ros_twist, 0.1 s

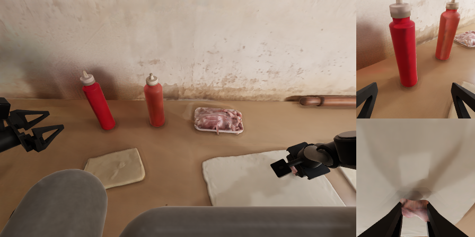R 356 -335 24, 14 -13 -98, 95 28 10, 27. L 431 446 184, 77 -60 -21, -62 -79 -1, 89. Base. Camera 65 61 573, 70 0 -72, 0 -100 0

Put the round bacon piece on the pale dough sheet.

right_twist: {linear: {x: 0.003, y: -0.002, z: -0.002}, angular: {x: 0.00, y: 0.00, z: 0.00}}
right_gripper: {position: 0.040}
left_twist: {linear: {x: 0.000, y: 0.000, z: 0.000}, angular: {x: 0.00, y: 0.00, z: 0.00}}
left_gripper: {position: 0.089}
cmd_vel: {linear: {x: 0.000, y: 0.000}, angular: {z: 0.00}}
